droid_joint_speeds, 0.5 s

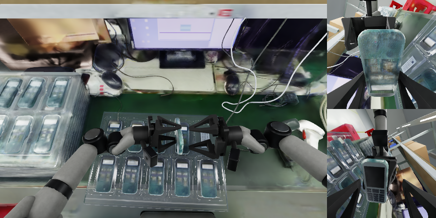R joints -28 39 -48 -80 -31 -68 -3, 383 -2 177, -5 100 -5, 46 7 88, 72. L joints -16 41 -31 -84 -32 -66 -13, 410 43 145, 10 -99 -12, -46 7 -89, 53. Camera 194 78 700, 48 1 -88, 1 -100 -1

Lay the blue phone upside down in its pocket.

[0.03, -0.06, 0.03, 0.06, -0.01, -0.05, 0.03, 0.19, 0.03, -0.04, 0.01, 0.04, 0.02, -0.04, 0.04, 0.52]
